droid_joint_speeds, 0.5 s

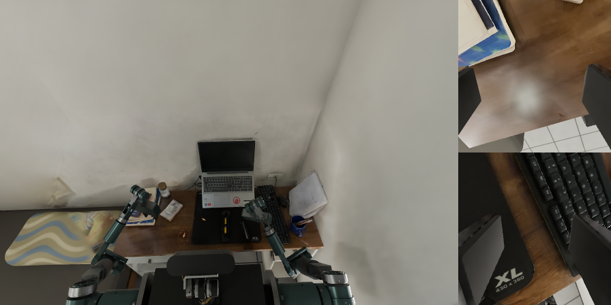R joints -68 91 64 -103 -17 120 36, 451 -259 109, 20 -35 -92, -36 -89 26, 42. L joints -119 -71 120 -102 -33 116 -15, 491 402 136, 0 0 -100, -34 -94 0, 62. Camera -105 -67 1266, 70 -1 -71, -3 -100 -2

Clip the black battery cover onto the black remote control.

[0.14, 0.12, 0.22, 0.42, 0.73, -0.11, -0.81, 0.48, 0.00, 0.00, 0.00, 0.00, 0.00, 0.00, 0.00, 0.22]
